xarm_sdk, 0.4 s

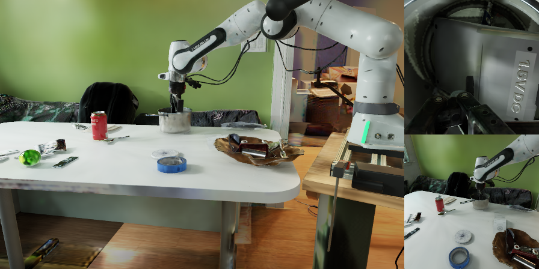R 807 16 80, 11 -4 -99, -79 60 -11, 61. Camera -30 1141 352, 51 -83 -25, -85 -52 0
arm.set_servo_cartesian([806.8, 15.5, 80.2, -173.8, 2.2, -127.2])
arm.set_gripper_position(583)

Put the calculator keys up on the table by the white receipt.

arm.set_servo_cartesian([803.9, 8.6, 95.6, -165.2, 1.3, -128.4])
arm.set_gripper_position(529)
